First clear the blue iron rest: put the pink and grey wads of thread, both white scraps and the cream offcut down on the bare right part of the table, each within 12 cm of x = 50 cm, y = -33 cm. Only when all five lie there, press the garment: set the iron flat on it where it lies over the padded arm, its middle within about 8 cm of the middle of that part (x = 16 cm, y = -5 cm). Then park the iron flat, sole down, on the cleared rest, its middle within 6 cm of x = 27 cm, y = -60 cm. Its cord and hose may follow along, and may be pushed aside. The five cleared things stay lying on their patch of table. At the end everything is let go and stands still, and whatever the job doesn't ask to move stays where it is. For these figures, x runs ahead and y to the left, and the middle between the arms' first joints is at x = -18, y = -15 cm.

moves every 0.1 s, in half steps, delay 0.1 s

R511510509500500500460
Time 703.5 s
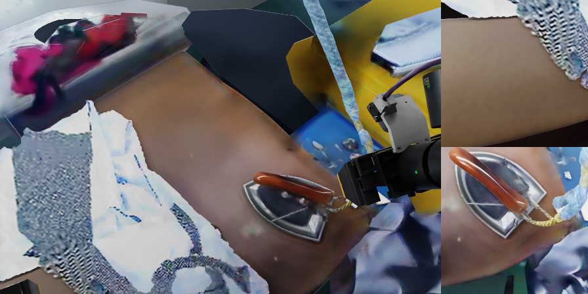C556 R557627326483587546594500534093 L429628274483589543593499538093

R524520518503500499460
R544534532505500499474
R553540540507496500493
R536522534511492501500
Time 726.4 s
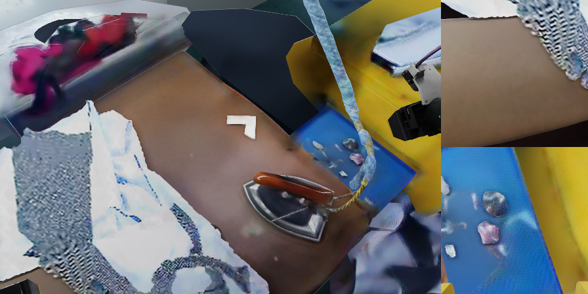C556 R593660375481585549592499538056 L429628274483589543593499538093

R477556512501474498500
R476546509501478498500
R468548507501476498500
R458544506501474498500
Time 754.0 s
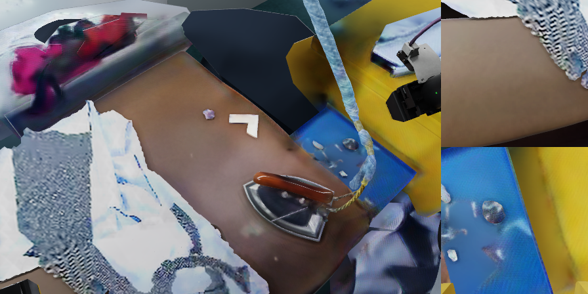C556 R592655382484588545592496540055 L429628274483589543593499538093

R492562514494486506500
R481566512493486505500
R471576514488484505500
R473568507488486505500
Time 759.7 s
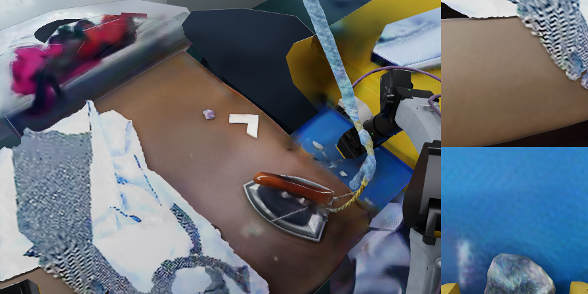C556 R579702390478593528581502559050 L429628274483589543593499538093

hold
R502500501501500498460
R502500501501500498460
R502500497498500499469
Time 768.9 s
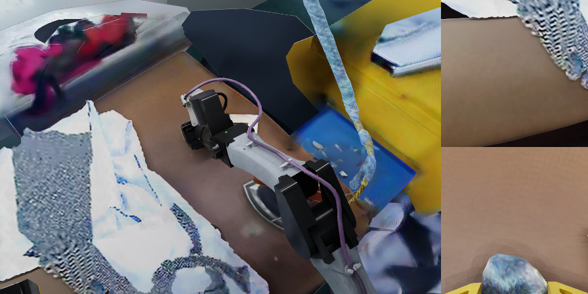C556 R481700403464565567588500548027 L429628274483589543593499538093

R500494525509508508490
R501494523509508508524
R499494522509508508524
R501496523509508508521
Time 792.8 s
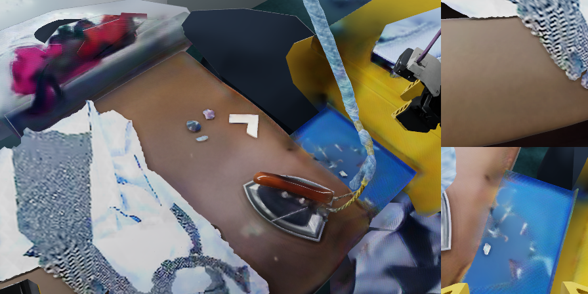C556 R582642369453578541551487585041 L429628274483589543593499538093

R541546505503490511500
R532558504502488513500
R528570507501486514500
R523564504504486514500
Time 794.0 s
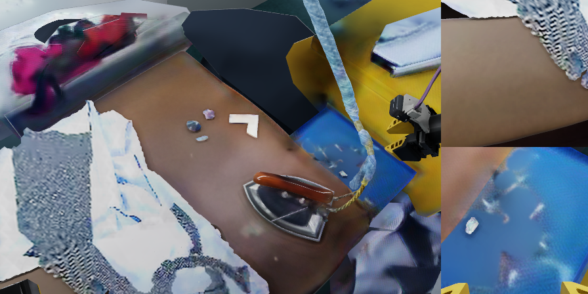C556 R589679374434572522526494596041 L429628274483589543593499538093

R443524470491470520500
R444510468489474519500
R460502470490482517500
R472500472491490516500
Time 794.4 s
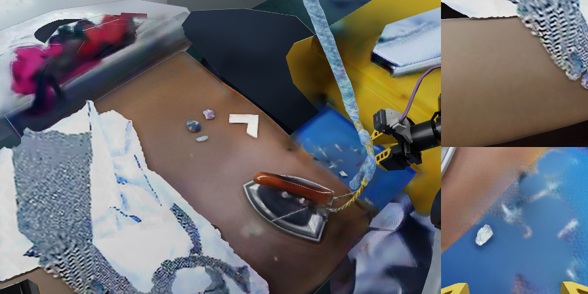C556 R583686373429570512512496599041 L429628274483589543593499538093

R479498472490496513500
R483498474489498512500
R480502475488498514500
R481506477488498514500
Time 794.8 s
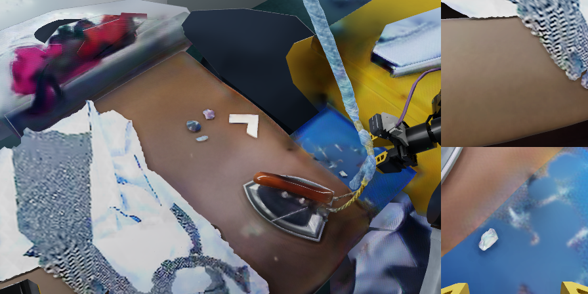C556 R582688373428569509508495600041 L429628274483589543593499538093

R481508477488500514500
R481506477487500511500
R482500478489500512500
R484496479490502510500
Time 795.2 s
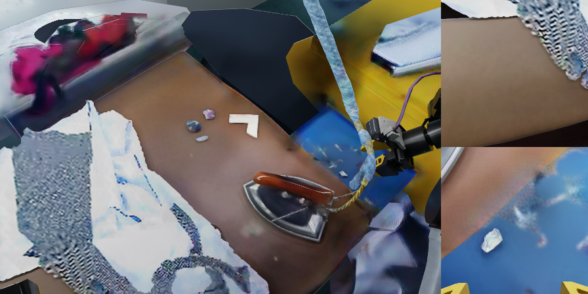C556 R581691372427568507506496600041 L429628274483589543593499538093

R486496480490502510500
R488494481490502510500
R488488484492502509500
R488490484492502509500
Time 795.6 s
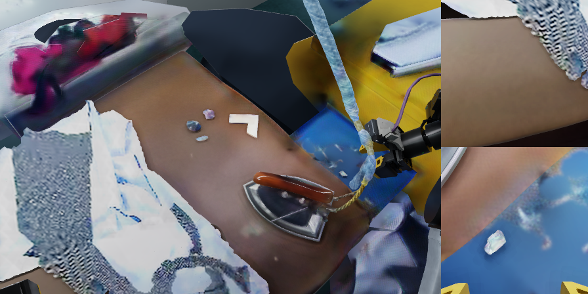C556 R580692372427568506505497600041 L429628274483589543593499538093

R488488484492504509500
R490490485491504508500
R493486489494502506500
R497482494
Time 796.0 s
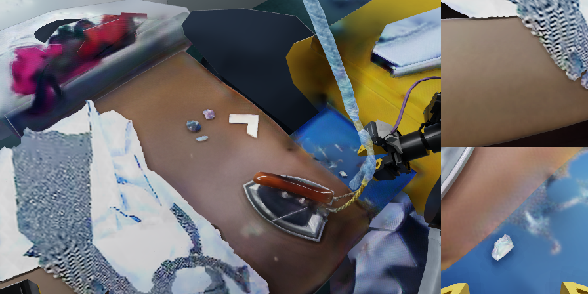C556 R579692370425566505506500600041 L429628274483589543593499538093

R497484494
R499486495
R500486496
R501488498
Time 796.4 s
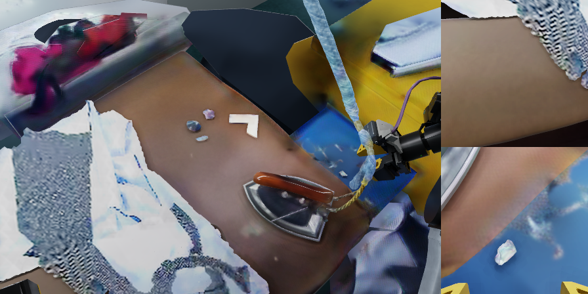C556 R578692370424565504506501600041 L429628274483589543593499538093

R503488499
R503490502
R503490502
R503490502
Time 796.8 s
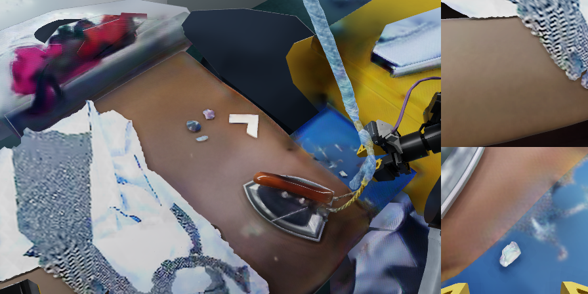C556 R578691369424565503506502600041 L429628274483589543593499538093

R503490502
R502492504
R503492502
R503496502
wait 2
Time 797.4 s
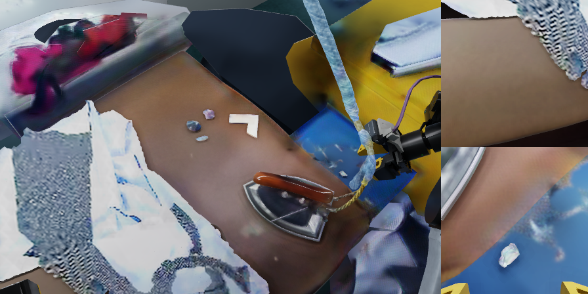C556 R578690369424565504506501600041 L429628274483589543593499538093

hold
R491504500500500500490
R482510499500500500490
R474518497500500500495
R465528501
R462540506
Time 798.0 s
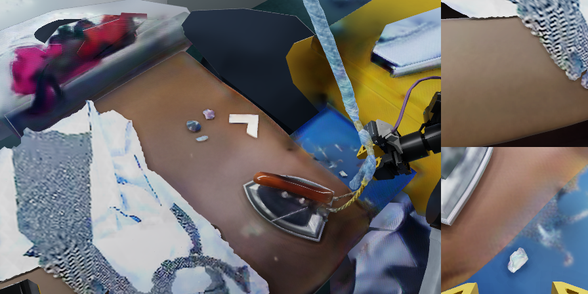C556 R577690368424565503506503600032 L429628274483589543593499538093

R466544511
R476538514505502499500
R487536515507504500500
R489532515507504500500
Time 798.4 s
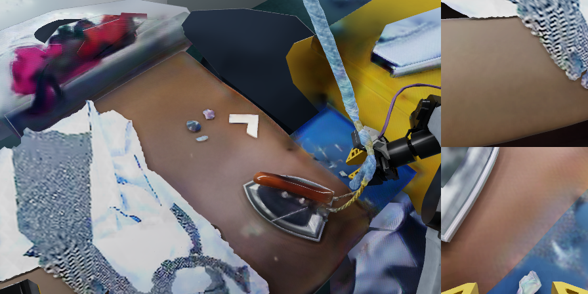C556 R572695367424565501506504600032 L429628274483589543593499538093

R490532513507502500500
R490530513507502500500
R489530512507500500500
R488532509
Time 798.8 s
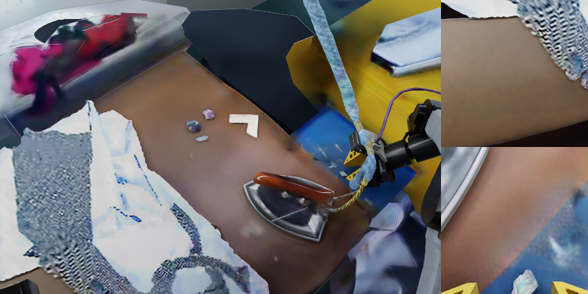C556 R572698367424565503507503600032 L429628274483589543593499538093

R488530509
R489526507
R490524506
R490520506
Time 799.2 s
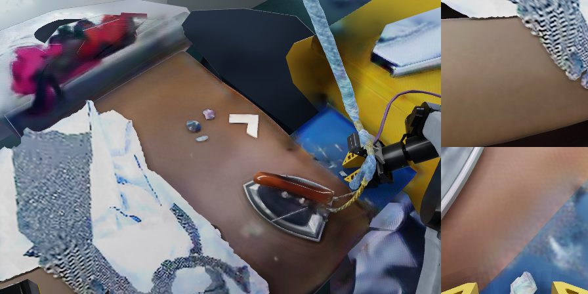C556 R571699368425566503506502600032 L429628274483589543593499538093

R490520506
R491518504
R491518504
R491516504
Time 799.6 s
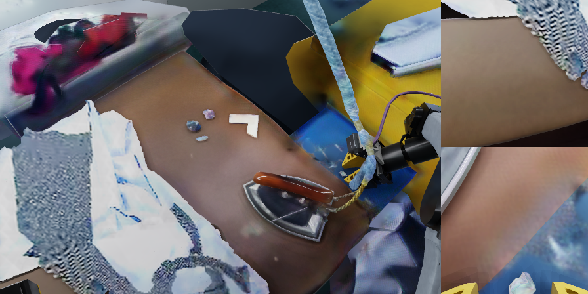C556 R571700368425565504506502600032 L429628274483589543593499538093

R495510504
R498508503
R502508501
R503508499
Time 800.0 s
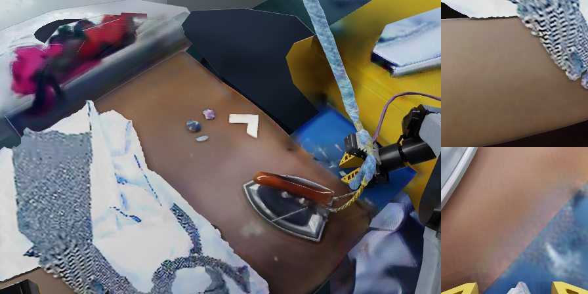C556 R570701368424565505507500600032 L429628274483589543593499538093

R501508498
R501508498
R501508498
R501508498
R501508498
R501508498
R501508498
R501508498
R501506498
R501506498
R501506498
R501506498
R501506498
R501506498
R501506498498500499468
R501506498498500499468
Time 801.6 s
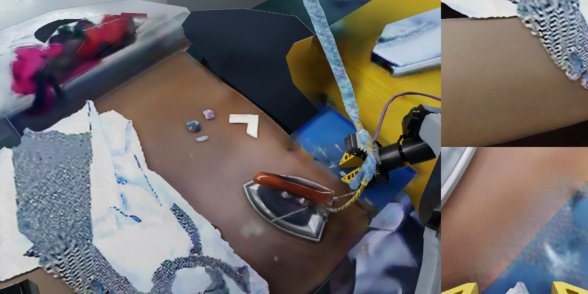C556 R570701369424565505507500600023 L429628274483589543593499538093

R503506499498500499486
R503506499498500499487
R503506499498500499487
R503506499
R503506499
R503506499
R503506499
R503506499
R503504499
R503504499
R503504499
R503488499
R503470499
R501448498
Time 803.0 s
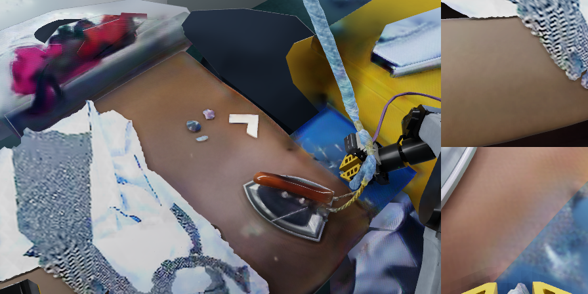C556 R570701369424565505507500600013 L429628274483589543593499538093

R501426498
R508394498499506506490
R516368500500514512490
R537352500502528517490
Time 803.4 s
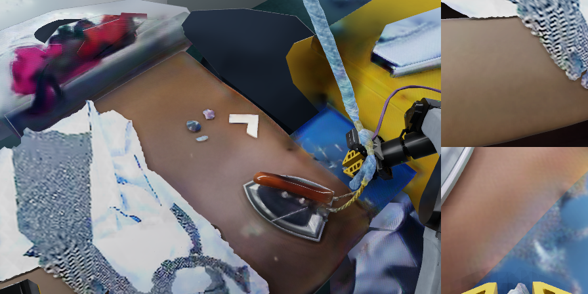C556 R571697370426567505506500600013 L429628274483589543593499538093

R557338505507542520490
R548350504510536519490
R539334504515536518490
R525332500516534516490
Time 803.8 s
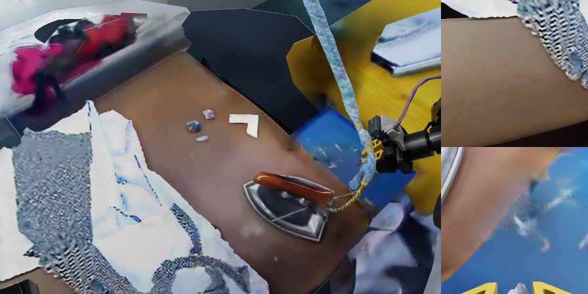C556 R582686371426566517523500597013 L429628274483589543593499538093

R508356498514526515490
R503342495517526510490
R509334492519528506490
R505356491518524505490
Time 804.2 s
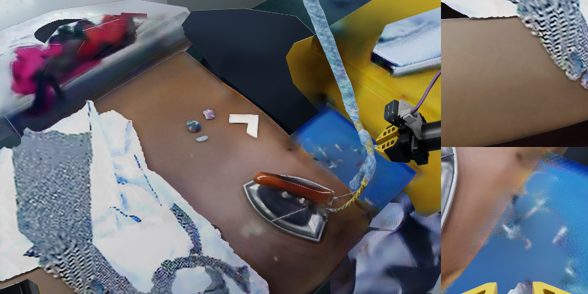C556 R584675371428565525532500595013 L429628274483589543593499538093

R500338484519522499490
R492330477516522496490
R492358477515518497490
R475342467517516491490
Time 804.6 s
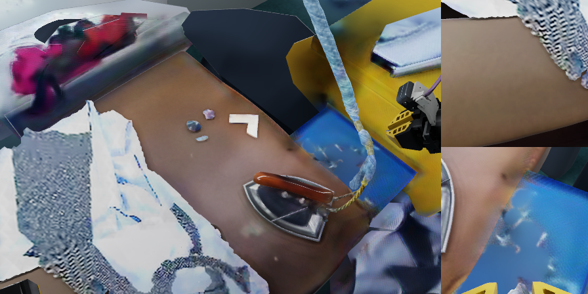C556 R585659370434566535542495590013 L429628274483589543593499538093

R458328457514516487490
R461352459513512489490
R435354452515510490490
R421368441511508493490
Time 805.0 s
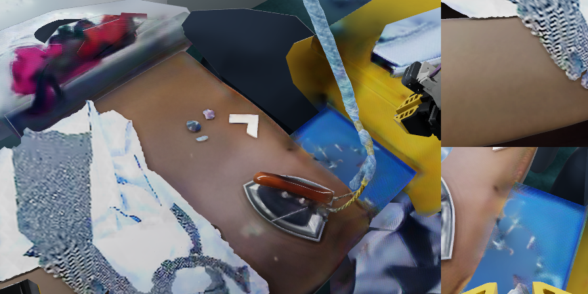C556 R582646368441570541547489588013 L429628274483589543593499538093

R407388438507508495490
R401406439506506497490
R423428449507506500490
R430440462509506500490
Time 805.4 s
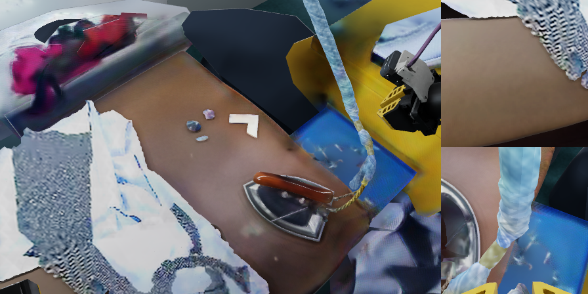C556 R568635361444573540547488587013 L429628274483589543593499538093

R427446470512508500490
R436446475513506501490
R428444477518504501490
R427446483520506502490
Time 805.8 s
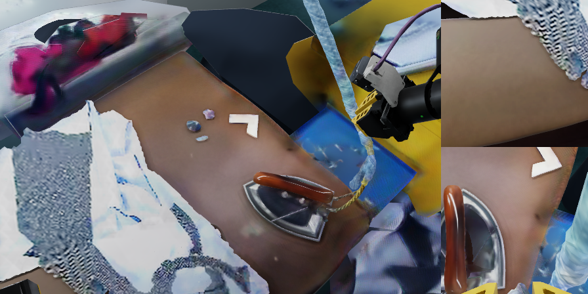C556 R557636358446576537547491588013 L429628274483589543593499538093

R438448483520504502490
R432452491519504504490
R432454498520506505490
R439456498520506505490
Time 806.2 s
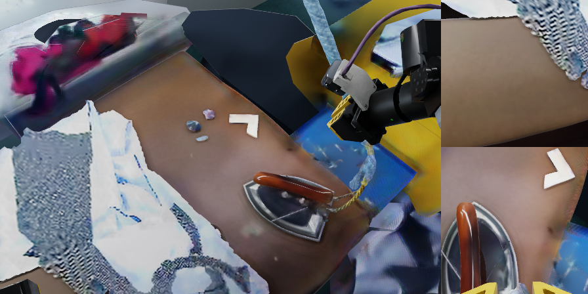C556 R546638357447577536547491588013 L429628274483589543593499538093

R432458503520506505490
R434458511522508506490
R436460512522508506490
R434470520519508506490
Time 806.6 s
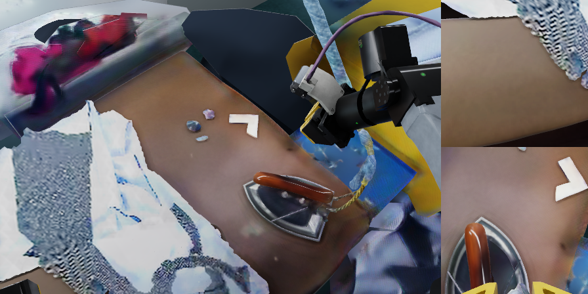C556 R533642358449578536548491587013 L429628274483589543593499538093

R434480527517510507490
R431492536516512509490
R450492531512510507490
R452500535511510509490
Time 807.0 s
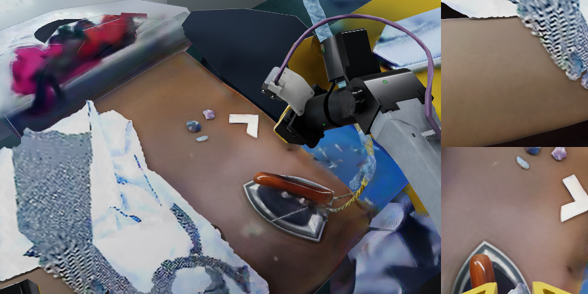C556 R523646361451578538550490586013 L429628274483589543593499538093

R451500541513512510490
R439504546513512510490
R448496535513510510490
R453500538512512511490
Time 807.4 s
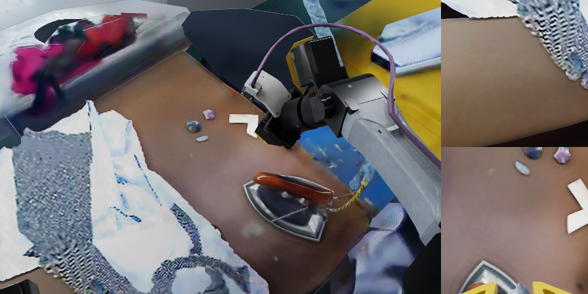C556 R517653365453579539553490584013 L429628274483589543593499538093

R455496546514514512490
R447506553513516514490
R456498541511512513490
R455494546514514515490
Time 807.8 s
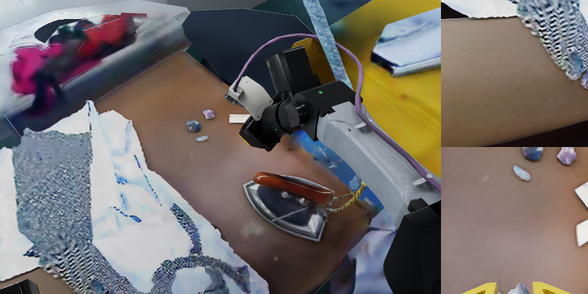C556 R511662370456580539558492581013 L429628274483589543593499538093

R458486554518516517490
R453492563518518517490
R449506565515520518490
R450504571516522521490
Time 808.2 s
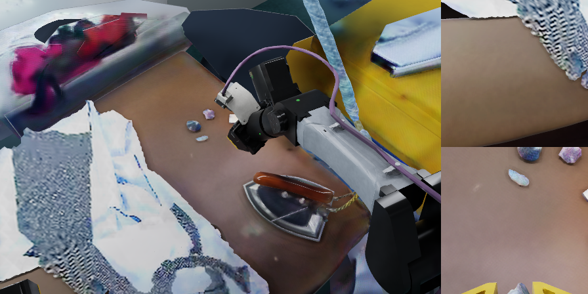C556 R506671374458581541564495577013 L429628274483589543593499538093

R452486572519520523490
R454478580523522525490
R453478582523522525490
R456476576524522523490
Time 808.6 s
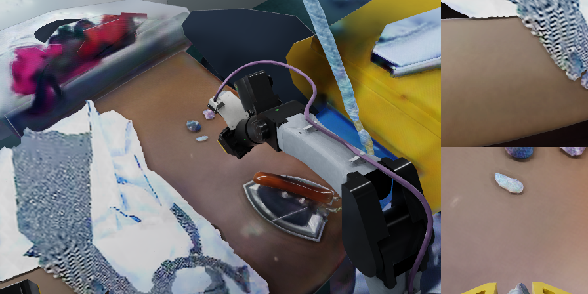C556 R502684382460581544573498569013 L429628274483589543593499538093

R459486571522520522490
R460490569522520522490
R463484569524518523490
R467482557523512520490
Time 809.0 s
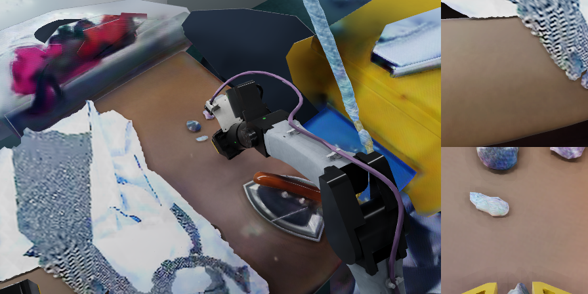C556 R499694387462580547578501563013 L429628274483589543593499538093

R471474546524508518490
R474464538525504517490
R475464532523502516490
R480476523518500513490
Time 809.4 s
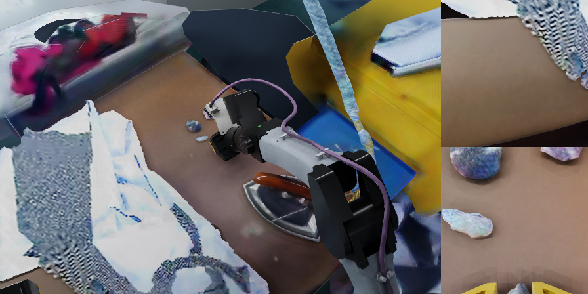C556 R498699391461577551581501559013 L429628274483589543593499538093

R482484520515500511490
R484482516513500510490
R484484512511500509490
R486490508509500508490
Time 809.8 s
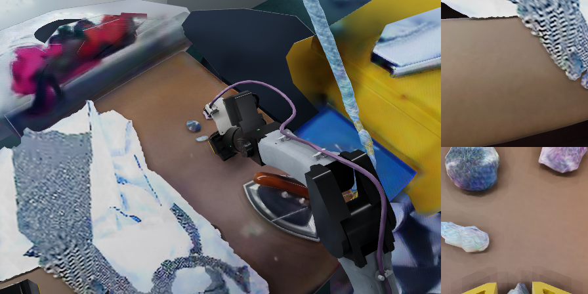C556 R497700393460574554581501559013 L429628274483589543593499538093

R487494506509500508490
R488498505508500507490
R489502503506500506490
R490502501
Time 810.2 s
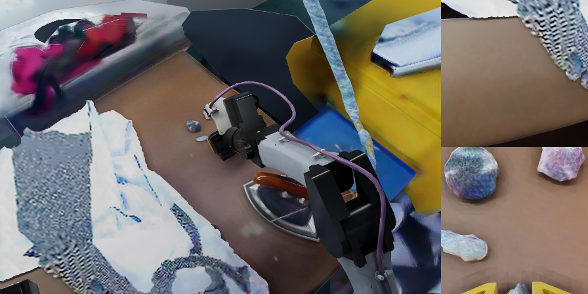C556 R496700394459572556581500559013 L429628274483589543593499538093

R492502498
R493502496501500503524
R493502496501500503524
R493500496501500503519
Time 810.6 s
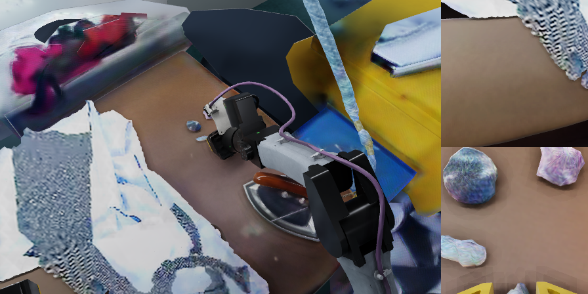C556 R496701395459571557581500559026 L429628274483589543593499538093

R494498494
R494498494
R494498494
R497498494
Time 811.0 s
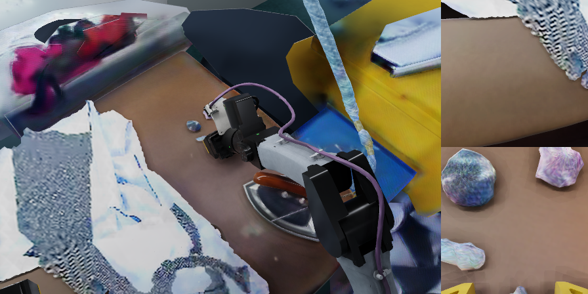C556 R496701395459570558581500558035 L429628274483589543593499538093

R497498494
R499498495
R499500495
R499500495
R499500495
R499498495
R499500495
R500500496
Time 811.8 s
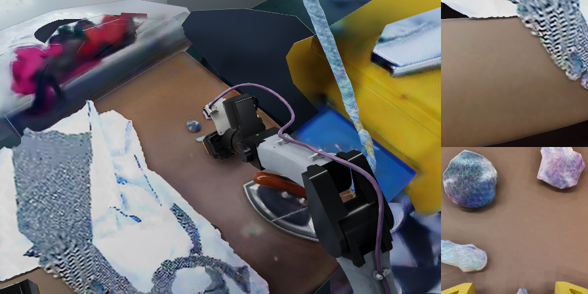C556 R495701395458570558581500558035 L429628274483589543593499538093

R500500496
R502500497
R502500497
R502482497
R502466497
R502444497
R501420498
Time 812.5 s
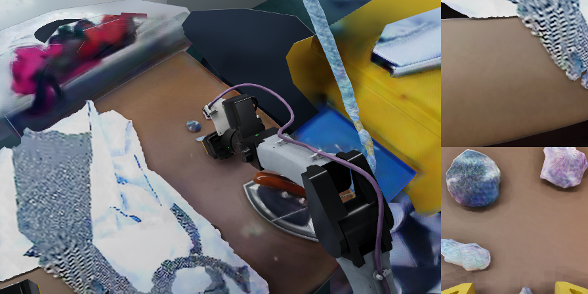C556 R495701394459571557581500558035 L429628274483589543593499538093

R502390504
R503362511508498502500
R510338506516494500530
R506340517523494504530
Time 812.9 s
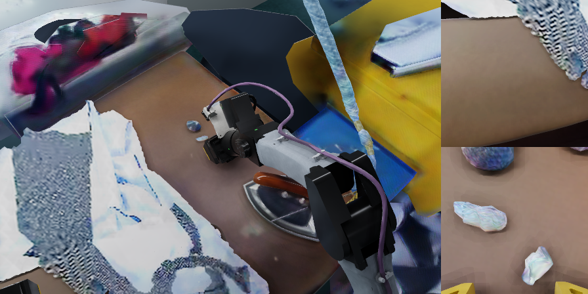C556 R497700389462579549581502559043 L429628274483589543593499538093

R500352528527494509515
R508358518530490503500
R519364499529486498500
R531356483530482492500
